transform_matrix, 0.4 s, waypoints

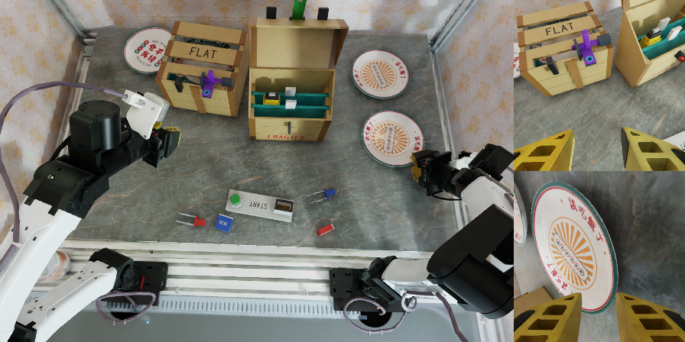R 308 -435 57, 61 22 -76, -72 -26 -65, 27. L 301 178 249, 70 -36 -62, -46 -89 0, 37. Camera 10 -29 844, 32 2 -95, 3 -100 -1
right matrix: 0.344 -0.716 0.607 0.308 -0.939 -0.261 0.224 -0.435 -0.002 -0.647 -0.762 0.057; gripper: 0.027
left matrix: 0.546 -0.458 0.702 0.301 -0.284 -0.889 -0.359 0.178 0.788 -0.003 -0.616 0.249; gripper: 0.037

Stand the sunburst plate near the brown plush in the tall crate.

right matrix: 0.350 -0.703 0.619 0.313 -0.937 -0.273 0.220 -0.426 0.014 -0.657 -0.754 0.027; gripper: 0.026
left matrix: 0.548 -0.456 0.701 0.301 -0.282 -0.890 -0.359 0.178 0.788 -0.001 -0.616 0.249; gripper: 0.036
